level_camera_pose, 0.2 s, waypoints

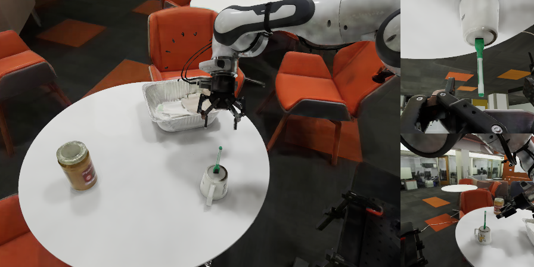R 101 559 570, -3 66 -75, 100 1 -3, 88. Camera 769, 5 71 70, 100 -7 0
R525640392497566425600501497088

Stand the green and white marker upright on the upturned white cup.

R525641392498567426600500496088
